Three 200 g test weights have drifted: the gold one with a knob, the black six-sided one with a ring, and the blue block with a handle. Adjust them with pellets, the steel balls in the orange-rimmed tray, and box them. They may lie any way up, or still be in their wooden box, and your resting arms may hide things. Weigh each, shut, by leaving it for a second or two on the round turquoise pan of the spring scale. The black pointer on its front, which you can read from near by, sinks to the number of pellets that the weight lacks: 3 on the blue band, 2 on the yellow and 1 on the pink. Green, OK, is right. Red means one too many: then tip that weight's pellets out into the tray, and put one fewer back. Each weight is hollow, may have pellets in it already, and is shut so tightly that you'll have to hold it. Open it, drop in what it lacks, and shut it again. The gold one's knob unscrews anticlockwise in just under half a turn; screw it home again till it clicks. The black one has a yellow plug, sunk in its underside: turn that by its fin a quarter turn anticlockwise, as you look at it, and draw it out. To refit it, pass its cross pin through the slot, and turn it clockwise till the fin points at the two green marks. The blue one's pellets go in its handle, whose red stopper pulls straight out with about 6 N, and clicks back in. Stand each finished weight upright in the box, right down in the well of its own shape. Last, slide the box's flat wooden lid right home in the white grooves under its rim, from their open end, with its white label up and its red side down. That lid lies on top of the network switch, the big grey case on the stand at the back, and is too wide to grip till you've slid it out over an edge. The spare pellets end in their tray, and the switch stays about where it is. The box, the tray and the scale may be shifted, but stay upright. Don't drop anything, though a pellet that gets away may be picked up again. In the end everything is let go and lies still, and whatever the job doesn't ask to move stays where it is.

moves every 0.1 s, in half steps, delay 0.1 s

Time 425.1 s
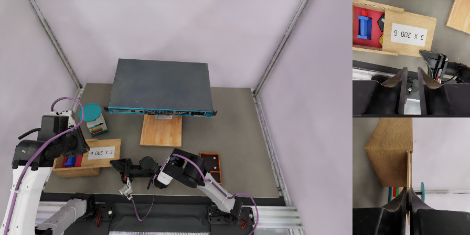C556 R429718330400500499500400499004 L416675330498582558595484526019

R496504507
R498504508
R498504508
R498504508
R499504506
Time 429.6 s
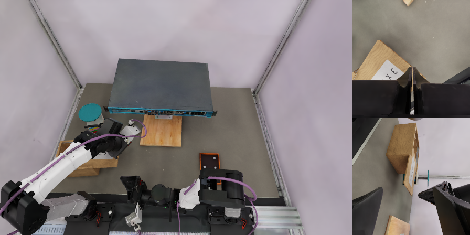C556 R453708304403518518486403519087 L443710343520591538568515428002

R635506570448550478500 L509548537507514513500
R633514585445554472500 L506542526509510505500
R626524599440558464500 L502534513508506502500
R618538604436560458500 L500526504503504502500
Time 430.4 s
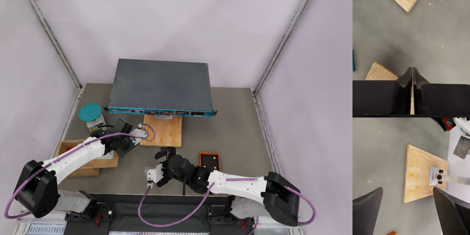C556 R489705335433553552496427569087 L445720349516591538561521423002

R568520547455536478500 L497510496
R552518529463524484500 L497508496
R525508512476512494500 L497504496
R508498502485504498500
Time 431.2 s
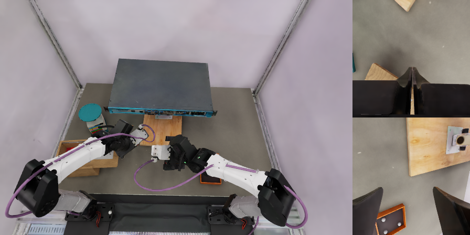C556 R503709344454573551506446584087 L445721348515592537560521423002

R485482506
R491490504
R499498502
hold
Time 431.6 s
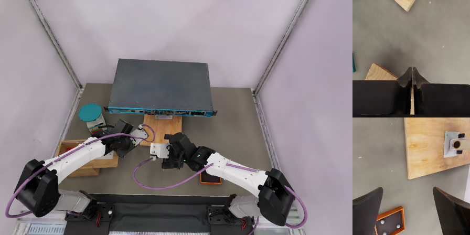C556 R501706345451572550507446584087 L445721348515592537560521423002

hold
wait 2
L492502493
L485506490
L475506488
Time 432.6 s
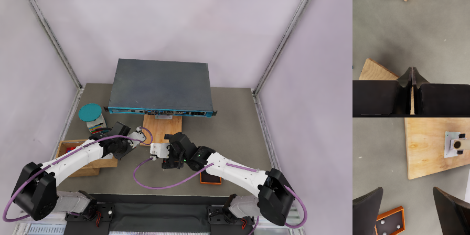C556 R501707345451572549507447584087 L441722346515592537559521422001

L439498494
L440498489
L438500484
L439500482
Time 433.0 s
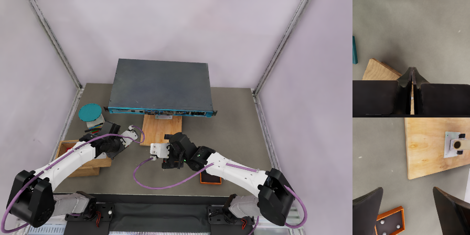C556 R501706345451572550506446584087 L433721347515591539561523424001

L442500481496504500505
L446500482497506498500
L449500481495506497500
L464500482495506497500
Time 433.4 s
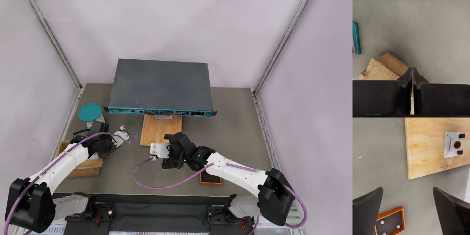C556 R501706345451572550506446584087 L423721347513591539561524424001

L470500484496506495500
L476500485496508495500
L476500485497506494500
L479500484496504495500
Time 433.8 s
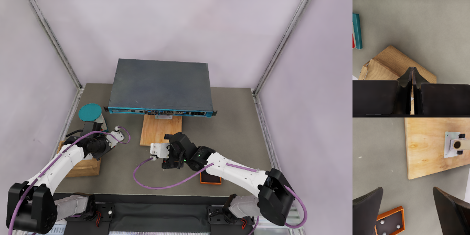C556 R501706345451572550506446584087 L418721346513591538560523424001

L485500482496504495500
L486500483497504494500
L485500485497502494500
L484500484497502494500
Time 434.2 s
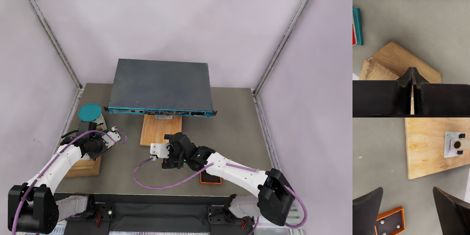C556 R501706345451572550506446584087 L415721346513592538560523423001

L485500485497502494500
L485500485
L485502485
L487502486
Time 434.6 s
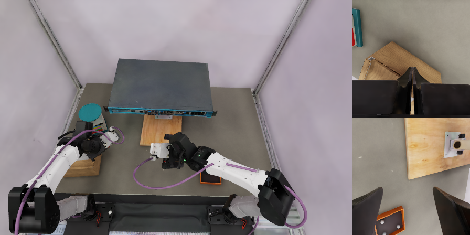C556 R501706345451572550506446584087 L414721346518591538559521422001

L485502485
L485502485
L485502485
L487502486495498504500
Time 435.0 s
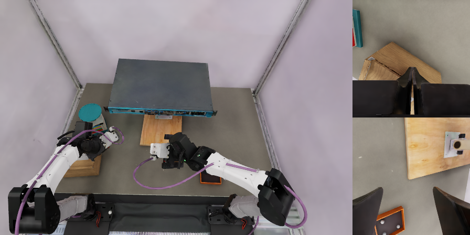C556 R501706345451572550506446584087 L414721346519591538559521422001

L487502486495498504500
L488504489495498504500
L488504489495496504500
L490504490495496504500
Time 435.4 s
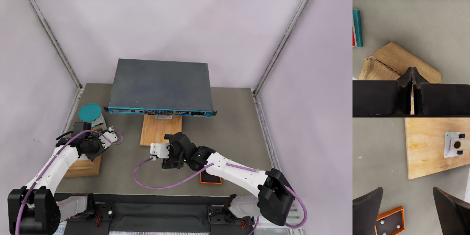C556 R501706345451572550506446584087 L414721345519590538558521421001

L491506491495496504500
L492506493495498504500
L505502496497498505500
L517500498
L534494496498494503500
L549486495500488500500
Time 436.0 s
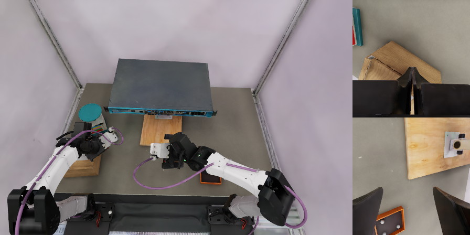C556 R501706345451572550507446584087 L414721345517591537558522421001

L550472491505480491500
L550454496514472483500
L533436493522462478500
L522426489523454476500
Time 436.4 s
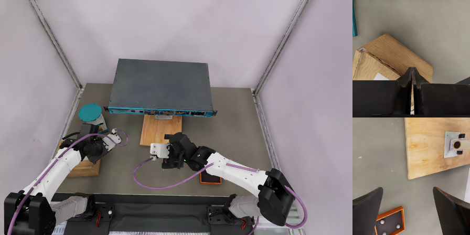C556 R501706345451572550507446584087 L415719340508592537564524427001

L500412484522444473540
L485398482523436471540
L469382483525428471540
L457374483529424473540
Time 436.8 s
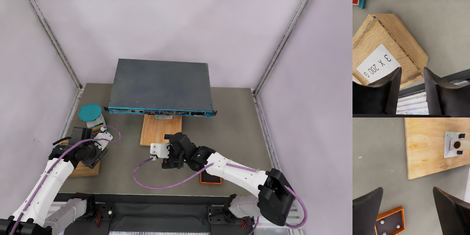C556 R501706345451572550507446584087 L410709334499589545582526450041

L463386484528430474540
L471400486525440475530
L484420496522454478510
L494430503521466479500
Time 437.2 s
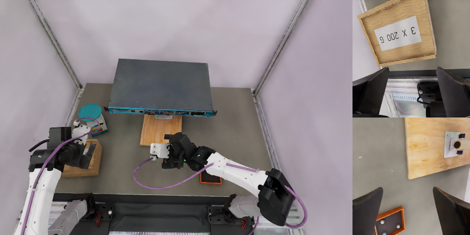C556 R501706345451572550506446584087 L400695328485585550596525486085

L507446516521482482500
L518458526520494484500
L523464533521502487500
L525466537520504488500
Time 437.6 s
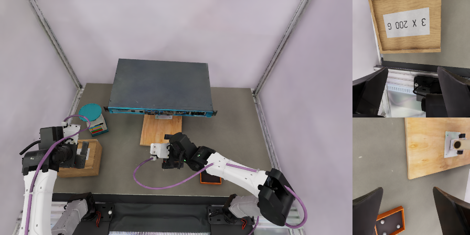C556 R501707345451572549506446584087 L397692324480586548597523500087

L523464540522504489500
L523464540522506489500
L522466539522506489500
L519476536517506491500
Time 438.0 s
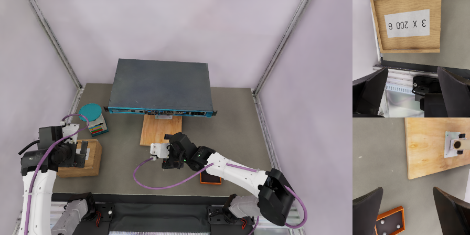C556 R501707345451572549506446584087 L397690325480584550598522502087

L515486527511506492500
L512494516507506495500
L505496507
hold
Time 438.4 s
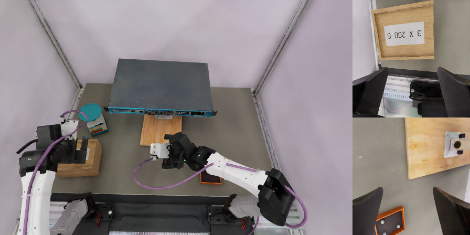C556 R501707345451572549506446584087 L399687328484581556598518501087

hold
L497504496
L496504495
L496504495
L497504496
L497504496
L497504496
L497504496
L497504496
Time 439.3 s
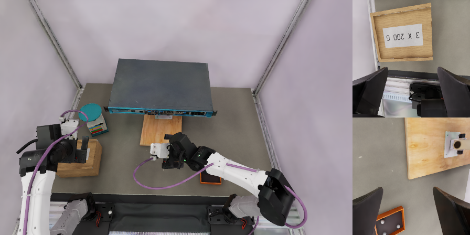C556 R501707345451572549506446584087 L400687329485581557598518501087

L499504497
L499504497
L499504497
L499504497
L499504497
L499504497
L499504497
L499504497
L499504497
L499504497
L499504497
L499504497
L499504497
hold
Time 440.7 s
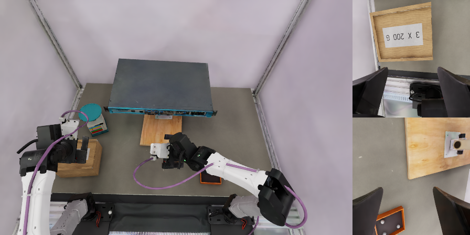C556 R501707345451572550506446584087 L400687329485581557598518500087

done
